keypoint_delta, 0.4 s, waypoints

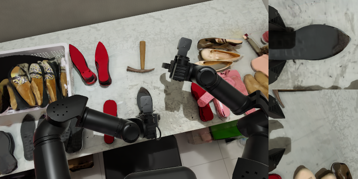R 209 845 317, 8 93 35, 97 1 -25, 71. L 73 938 67, 0 99 17, 100 -1 8, 70. Camera 958, 0 97 23, 100 0 0

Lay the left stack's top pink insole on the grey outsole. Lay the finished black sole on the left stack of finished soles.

R548495484501502500505502484 L501492498515499502486500500
